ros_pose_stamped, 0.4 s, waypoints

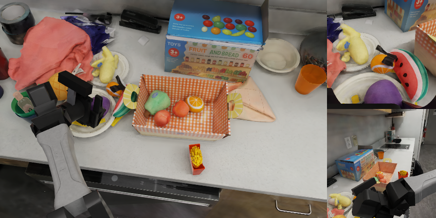R 556 261 36, 78 -36 -50, -42 -91 0, 55. Camera 156 -1 769, 50 6 -86, 13 -99 0
pose: {position: {x: 0.5561, y: 0.2609, z: 0.0362}, orientation: {x: 0.848, y: -0.184, z: 0.486, w: 0.106}}
gripper: {position: 0.0554}

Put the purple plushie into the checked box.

pose: {position: {x: 0.5446, y: 0.2447, z: 0.1865}, orientation: {x: 0.799, y: -0.226, z: 0.556, w: 0.025}}
gripper: {position: 0.0410}
